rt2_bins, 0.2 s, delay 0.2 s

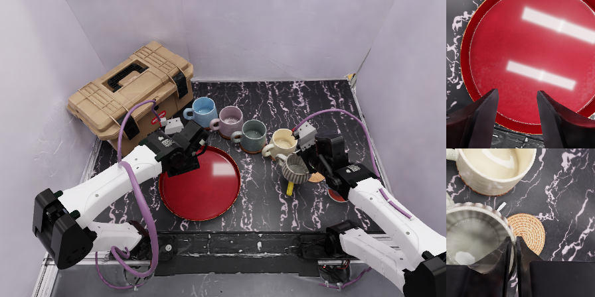R 270 -245 123, 74 13 -66, 42 -85 31, 7. L 226 169 152, 50 16 -85, 32 -95 0, 42. Camera -126 22 852, 51 2 -86, 0 -100 -3

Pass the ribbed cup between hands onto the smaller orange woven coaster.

0 135 112 125 128 130 145 255 128 128 128 127 127 128 139
